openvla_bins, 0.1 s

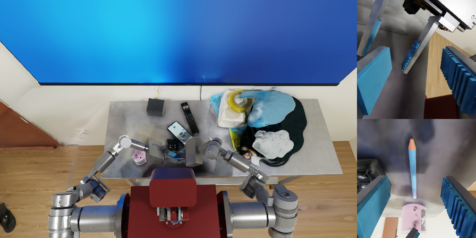R 10 221 1298, -58 36 73, 1 90 -44, 50. L -24 213 1241, 85 35 38, 16 52 -84, 46. Camera 1311, 1 -44 -90

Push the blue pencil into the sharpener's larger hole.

128 128 128 128 128 128 173 123 135 135 139 116 147 157
